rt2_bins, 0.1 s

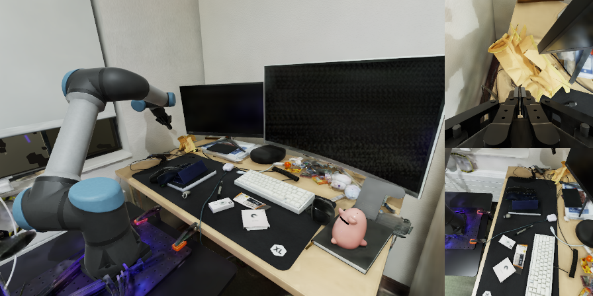R 724 447 181, 43 -14 -89, 0 -99 16, 1. Camera -249 -547 506, 80 50 -34, 51 -86 -6

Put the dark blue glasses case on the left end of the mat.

0 128 128 128 128 128 128 131
